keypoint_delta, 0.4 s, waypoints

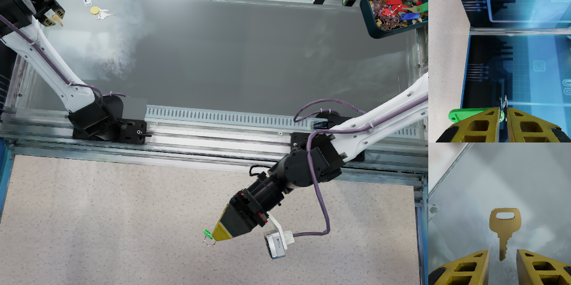R -476 730 532, 6 100 2, 75 -6 66, 19. L 6 519 -60, -77 3 -64, -2 -100 -2, 5. Camera 752, 0 98 20, 100 0 0

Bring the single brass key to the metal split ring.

R492522505497501495505500500 L500500500500506500500495500
